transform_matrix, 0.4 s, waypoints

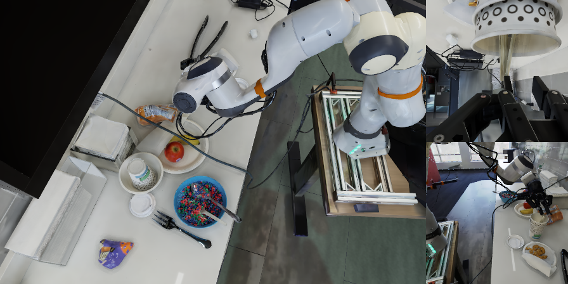R 603 -176 181, -9 -88 -46, 100 -10 0, 30. Camera 530 584 1027, 3 -44 -90, -100 -4 -1
matrix: 0.042 0.995 -0.087 0.603 0.460 -0.097 -0.882 -0.176 -0.887 -0.004 -0.462 0.181; gripper: 0.030

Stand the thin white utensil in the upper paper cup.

matrix: -0.039 0.996 -0.077 0.604 0.482 -0.048 -0.875 -0.148 -0.875 -0.071 -0.478 0.224
